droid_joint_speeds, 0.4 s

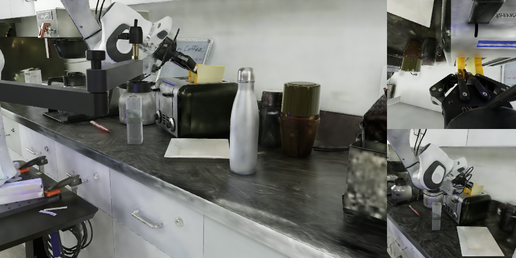R joints 5 8 -33 -143 -19 208 15, 604 -246 225, 79 -29 -54, 34 94 -1, 8. Camera -230 -1085 332, 67 69 -25, 72 -70 0

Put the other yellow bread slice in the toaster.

[0.00, 0.00, 0.00, -0.01, 0.00, 0.00, 0.00, 0.96]
